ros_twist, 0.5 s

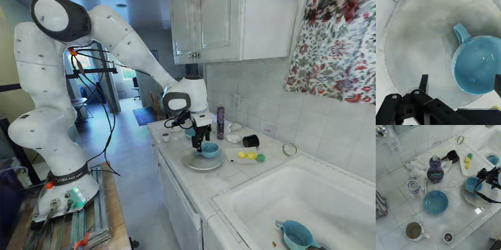R 551 -156 95, 17 8 -98, 89 41 19, 86. Camera 158 -687 486, 47 80 -38, 85 -53 -7

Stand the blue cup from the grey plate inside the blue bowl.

twist: {linear: {x: 0.000, y: -0.004, z: -0.025}, angular: {x: 0.00, y: 0.01, z: 0.10}}
gripper: {position: 0.030}
